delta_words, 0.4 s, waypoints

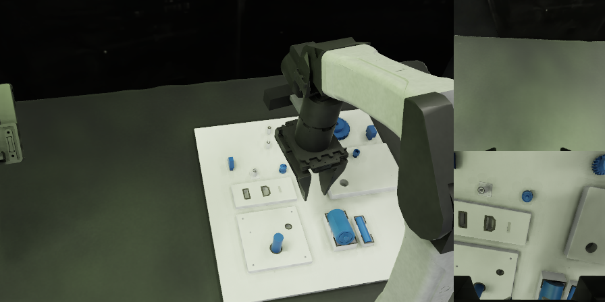R 159 625 417, -1 100 0, 94 1 33, 34. L -323 499 383, -15 72 68, 98 0 21, 73. Camera 714, 1 78 63, 100 -2 0

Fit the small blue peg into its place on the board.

R right 106 down 24 away 133 cw 24 open 1 L right 0
